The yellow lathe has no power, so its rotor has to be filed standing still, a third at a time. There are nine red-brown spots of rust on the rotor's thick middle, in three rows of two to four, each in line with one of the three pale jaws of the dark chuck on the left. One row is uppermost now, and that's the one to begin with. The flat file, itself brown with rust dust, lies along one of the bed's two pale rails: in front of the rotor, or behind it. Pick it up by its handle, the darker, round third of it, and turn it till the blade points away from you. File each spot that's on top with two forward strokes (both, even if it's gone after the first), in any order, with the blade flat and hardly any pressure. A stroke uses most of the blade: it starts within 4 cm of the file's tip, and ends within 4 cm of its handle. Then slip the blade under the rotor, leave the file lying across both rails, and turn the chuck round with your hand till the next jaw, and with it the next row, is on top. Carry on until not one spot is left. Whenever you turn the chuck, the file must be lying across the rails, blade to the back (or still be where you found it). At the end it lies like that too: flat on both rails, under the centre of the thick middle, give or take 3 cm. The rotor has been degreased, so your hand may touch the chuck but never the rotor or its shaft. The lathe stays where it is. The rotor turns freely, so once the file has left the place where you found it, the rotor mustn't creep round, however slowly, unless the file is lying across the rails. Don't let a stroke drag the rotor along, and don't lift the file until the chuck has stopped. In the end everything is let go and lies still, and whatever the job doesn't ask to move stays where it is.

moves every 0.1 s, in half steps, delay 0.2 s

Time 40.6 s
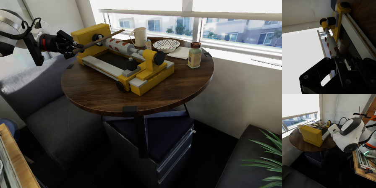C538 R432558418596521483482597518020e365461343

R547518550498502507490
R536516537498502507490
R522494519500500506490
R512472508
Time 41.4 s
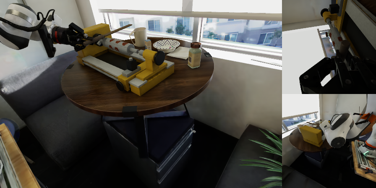C538 R439554427596522482481597518020e368463346

R445482397497508503490
R441488392499508503490
R456492414499506503490
R454496415501506502490
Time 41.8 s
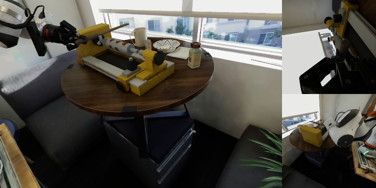C538 R432551417595522478481597517020e363459340

R453500411503508501490
R445502403504508500490
R440500397504506500490
R441498392504504500490
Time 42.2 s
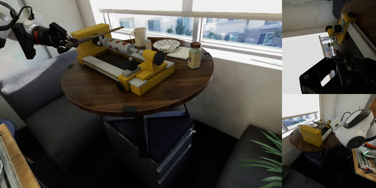C538 R426550407594522475481597516019e358456333

R446494394
R460492415506502500490
R464496428506502500490
R466502440507502502490
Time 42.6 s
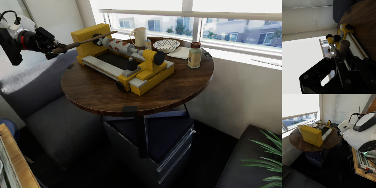C538 R418550395594522474482597515020e352454325

R465508449507502502490
R472508461507502502490
R487510477507502502490
R500512489508502503490
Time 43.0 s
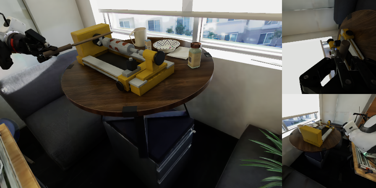C538 R414550389594521475483597515020e349453320

R507514495506502504490
R511516500506502504490
R514520503506502504490
R518522508506502504490
R521524511506502504490
R519524510506502504490
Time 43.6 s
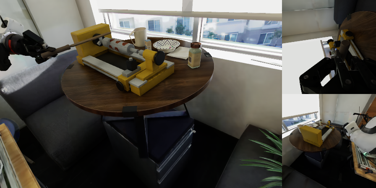C538 R414550389595521475483597516020e349453319

R514522509506502504490
R512520508506502504490
R510518509506502504490
R509516507506502504490
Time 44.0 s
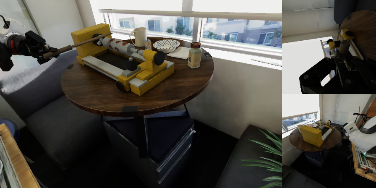C538 R415551389595520475483597516020e349454320

R509516507506502504490
R508514505
R506510504
R503506501
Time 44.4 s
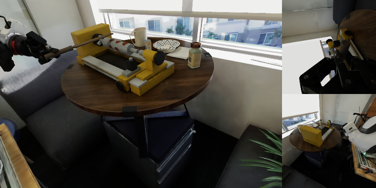C538 R416552390594522474482597518020e350454321

hold
hold
hold
hold
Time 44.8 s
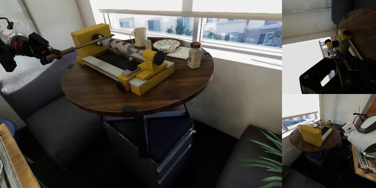C538 R416553390594523474481596519020e351454323

R500514500
R501530502
R503538501
R503542503
R509536507
R513528512
R529522525
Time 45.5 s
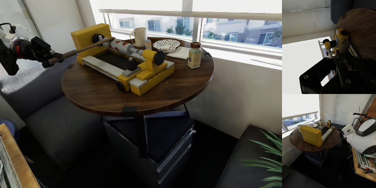C538 R417558391594523475482596519020e353454326

R540522536
R554522550
R564520561
R568518566
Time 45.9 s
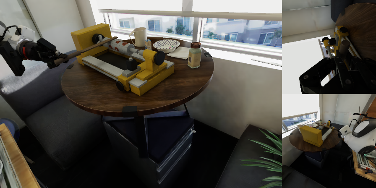C538 R422559395594522476483596520020e356456331

R570516569495502504490
R568512570493502505490
R566510571493500505490
R564510572493500505490
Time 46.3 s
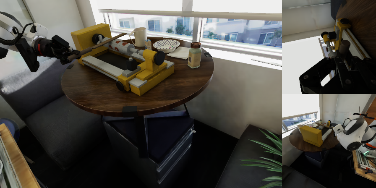C538 R432560404594522475483596521020e362458338

R564508570493500503490
R560508565493500503490
R554508561493500503490
R540508549493500505490
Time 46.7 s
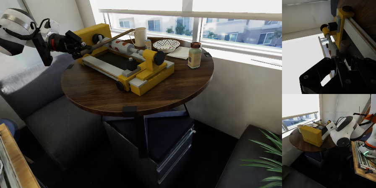C538 R442559414594522475483596521020e368462344

R529506536493500505490
R512486519491500505490
R498464507491500505490
R474454482493498503490
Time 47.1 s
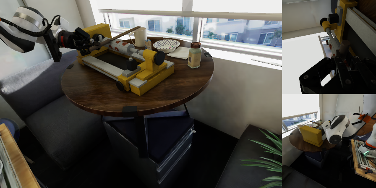C538 R448559420594522475483596521020e371464347

R452450459495500504490
R436452441495500504490
R421462423495500504490
R415470413494498502490
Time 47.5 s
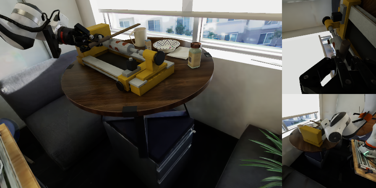C538 R446554419594523475483596521020e369462344

R410476406494498502490
R411482404
R410484402
R413488403
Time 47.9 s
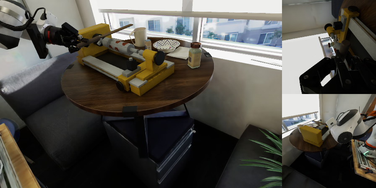C538 R435552410594523475481596519020e362458337

R415494404
R416498406
R423510412
R429520416
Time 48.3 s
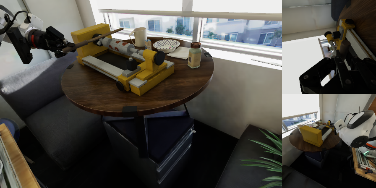C538 R424553400594524475480596518020e356455329

R452526437
R473530457502502499490
R488524475
R494520485
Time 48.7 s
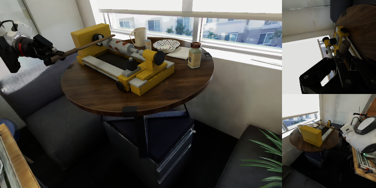C538 R417557392594524476481596519020e353454325

R501520497
R508522505
R526520522
R543518539
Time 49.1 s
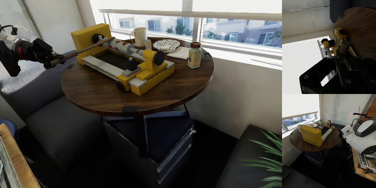C538 R417559391594524476481596520020e354455327

R557518553
R565518563
R569518568
R570516569
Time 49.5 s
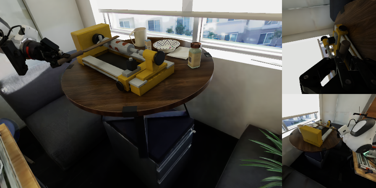C538 R424560397594523476482596521020e357456332

R568512570495502504490
R566510571493502505490
R564508570493500505490
R564508572491500505490
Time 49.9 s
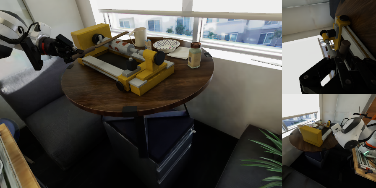C538 R435560407594523476482596523020e364459339

R560510565491500505490
R554510561493500505490
R539510545493500505490
R526508533493500503490
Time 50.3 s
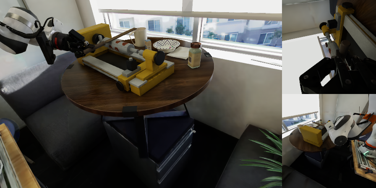C538 R444559416594523475482596522020e368462345

R509486518493500503490
R498464507491498504490
R480454476491498504490
R464448447492500501490
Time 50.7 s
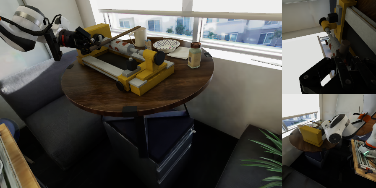C538 R448558420594523475482596522020e370463346

R452450426492500501490
R440460407492500501490
R433470395493500503490
R431476388494498502490
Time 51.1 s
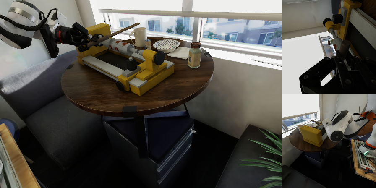C538 R445553416594523475483596521020e367460342

R444482410
R442486411
R441490409
R436494401
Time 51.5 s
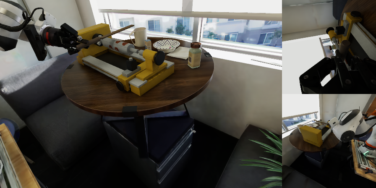C538 R439551404594522475482597518020e361456333

R445492419
R444490417
R444488412
R442488407
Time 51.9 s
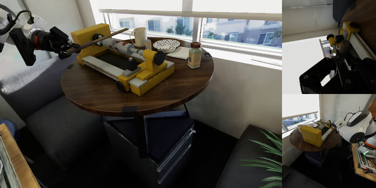C538 R433551394594522475482597518020e355454325

R450488421
R449490430
R451492440
R454496447
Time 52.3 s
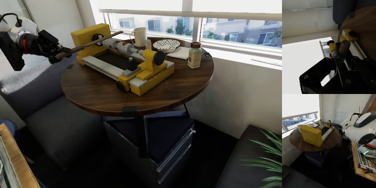C538 R427551385594522475482597518020e350453317

R463496459
R479498474
R492500486
R500504494
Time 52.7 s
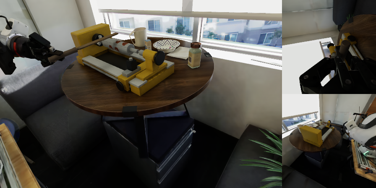C538 R423551381594522475482597518020e347453312

R504508499
R507510502
R511512506
R514512508
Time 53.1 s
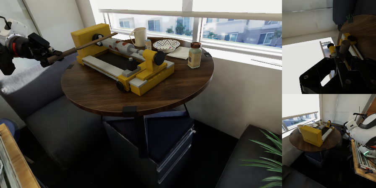C538 R423551381594523475482597518020e347453312

R512508508
R508506505
R506504504
R503502501
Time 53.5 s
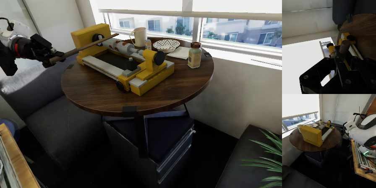C538 R424553382594523475482597518020e348453313

hold
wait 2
R503516501
R503532503
R504540505
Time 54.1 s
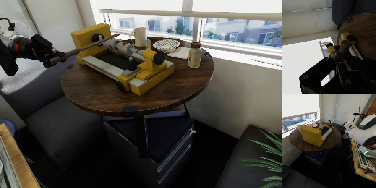C538 R424553382594523475482597518020e348453315

R505542507
R508536510
R512528515
R526520528
